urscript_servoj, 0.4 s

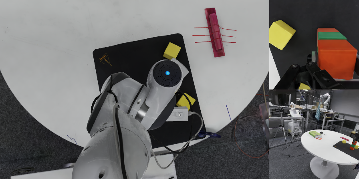R joints -32 6 -4 -146 2 152 -32, 372 -267 129, 0 0 -100, 11 99 1, 59. Camera 216 -175 1153, 18 -2 -98, -13 -99 -1
servoj([-0.5536, 0.0962, -0.0655, -2.5460, 0.0404, 2.6447, -0.5515])
rq_move(81)

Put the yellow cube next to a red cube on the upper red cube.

servoj([-0.5573, 0.0340, -0.0719, -2.5317, 0.0264, 2.5648, -0.5591])
rq_move(1)
